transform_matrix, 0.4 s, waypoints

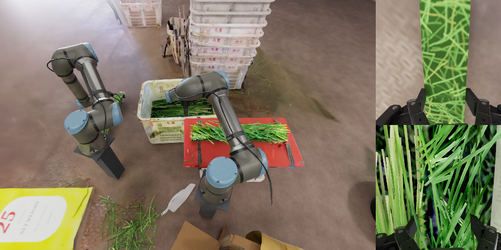R 584 21 176, -32 -14 -94, -85 -39 35, 87. L 462 716 93, -1 0 -100, 25 -97 0, 70. Camera -316 -332 1305, 58 21 -79, 35 -94 0
right matrix: 0.415 -0.850 -0.324 0.584 -0.910 -0.392 -0.135 0.021 -0.012 0.351 -0.936 0.176; gripper: 0.087
left matrix: 0.968 0.252 -0.006 0.462 0.252 -0.968 -0.005 0.716 -0.007 0.003 -1.000 0.093; gripper: 0.070

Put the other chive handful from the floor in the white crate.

right matrix: 0.415 -0.850 -0.325 0.584 -0.910 -0.392 -0.135 0.020 -0.012 0.352 -0.936 0.224
left matrix: 0.968 0.253 -0.004 0.462 0.253 -0.968 0.000 0.718 -0.004 -0.001 -1.000 0.195
